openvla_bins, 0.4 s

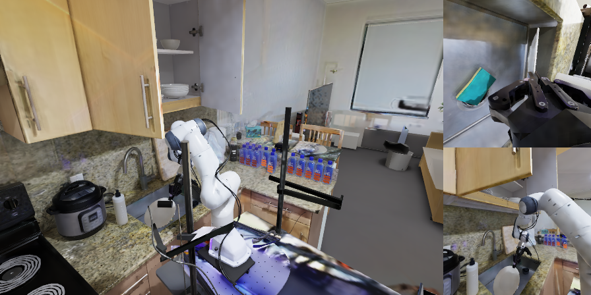R -337 340 1520, -39 87 -31, -37 -45 -81, 6. Camera 883, 0 -94 -34

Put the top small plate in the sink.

130 137 131 127 123 125 0
